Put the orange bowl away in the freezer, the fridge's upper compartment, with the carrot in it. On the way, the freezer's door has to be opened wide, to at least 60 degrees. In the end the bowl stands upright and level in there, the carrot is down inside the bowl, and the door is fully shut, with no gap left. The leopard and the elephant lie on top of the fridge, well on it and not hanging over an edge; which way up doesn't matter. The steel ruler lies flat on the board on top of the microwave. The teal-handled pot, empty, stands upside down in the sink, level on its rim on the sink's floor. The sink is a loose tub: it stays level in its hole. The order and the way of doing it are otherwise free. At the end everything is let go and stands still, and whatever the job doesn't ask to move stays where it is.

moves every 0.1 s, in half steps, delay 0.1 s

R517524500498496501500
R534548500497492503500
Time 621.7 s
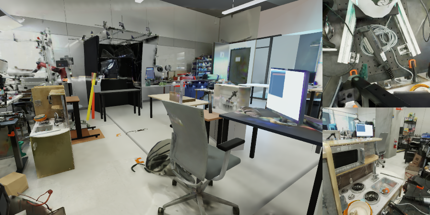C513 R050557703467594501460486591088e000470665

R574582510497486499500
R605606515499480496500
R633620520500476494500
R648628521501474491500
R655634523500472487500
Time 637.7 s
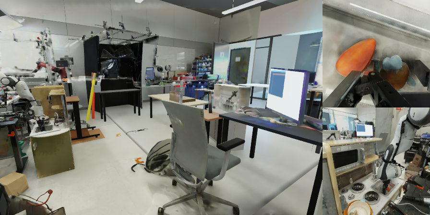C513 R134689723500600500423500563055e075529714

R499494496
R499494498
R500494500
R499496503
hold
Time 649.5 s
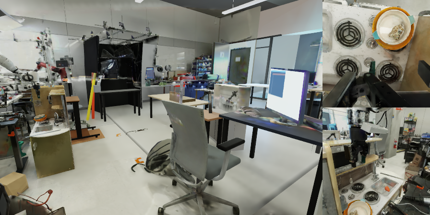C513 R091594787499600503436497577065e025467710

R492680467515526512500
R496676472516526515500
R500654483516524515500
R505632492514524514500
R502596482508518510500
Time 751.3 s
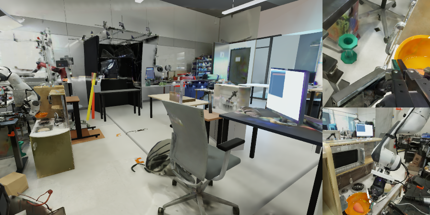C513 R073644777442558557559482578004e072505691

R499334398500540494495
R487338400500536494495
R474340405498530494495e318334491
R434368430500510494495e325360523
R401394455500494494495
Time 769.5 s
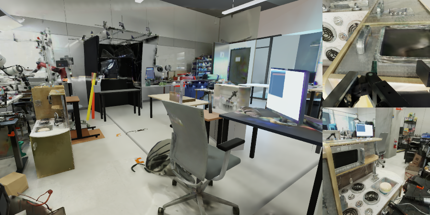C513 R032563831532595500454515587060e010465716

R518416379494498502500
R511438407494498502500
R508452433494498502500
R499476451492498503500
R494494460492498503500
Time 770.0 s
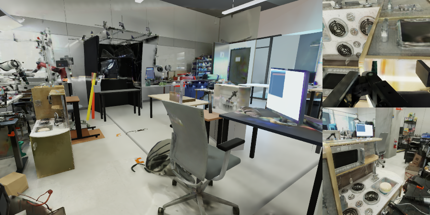C513 R036548820533594502454514588060e001460703

R491504463491498505500
R491506463491498505500
R491506463491498505500
R492504465491498505500
R493502469494498502500
R496500476
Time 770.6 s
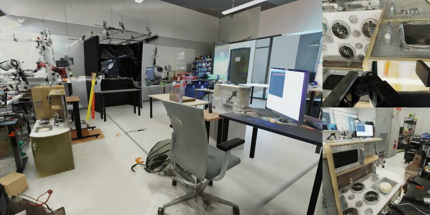C513 R036548818531595499454516587060e000460701

R496498484
R498498490
hold
hold
R501502504
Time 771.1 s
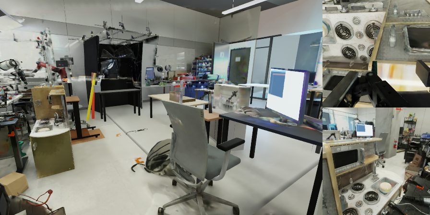C513 R035547815532595498453517587060e000459699

R500502506
R500502506
R500502506
R500502506
R500502506
R500502506
R500502506
R500502506
R500502506
R500502506
R500500506
R500500506
R500498506
R500498506
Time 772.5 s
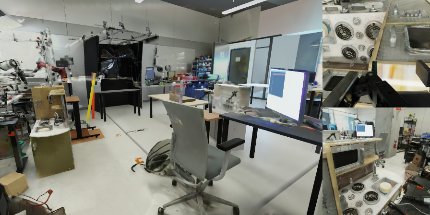C513 R036548815532595498454517587060e000459699

R499498504
hold
hold
hold
hold
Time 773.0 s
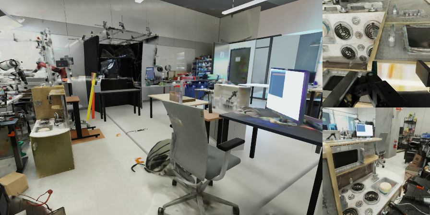C513 R036547815531595498453517587060e000459700

hold
hold
hold
hold
hold
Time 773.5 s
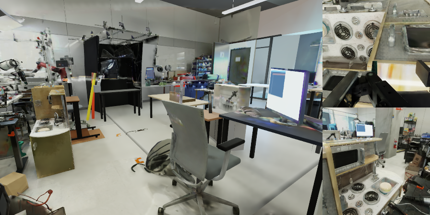C513 R035547815531595499453517587060e000459700

hold
hold
hold
hold
hold
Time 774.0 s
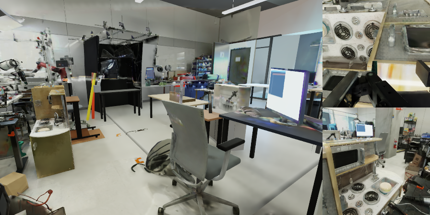C513 R035547815531595499453517587060e000459700

done
